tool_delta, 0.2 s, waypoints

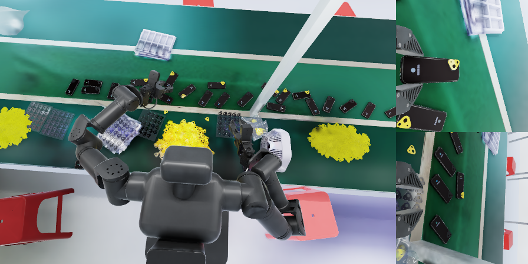R 219 1037 377, -8 56 83, 100 1 9, 34. L -170 1111 638, 31 71 64, 88 3 -47, 46. Camera 1178, 1 96 30, 100 -1 0

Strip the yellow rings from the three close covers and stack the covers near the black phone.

R500500500500500500499 L474528455485503521454
